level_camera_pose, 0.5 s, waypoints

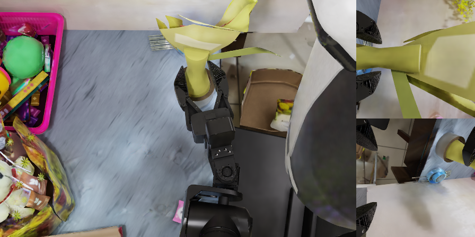R 295 864 493, -59 62 52, 8 -59 80, 92. L 38 844 444, -21 1 98, 98 -4 21, 52. Camera 967, 0 93 36, 100 0 0
R574716373441562552508441580092 L510711361479501598598496521052

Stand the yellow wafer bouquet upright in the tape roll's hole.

L508715360479498598597493521046
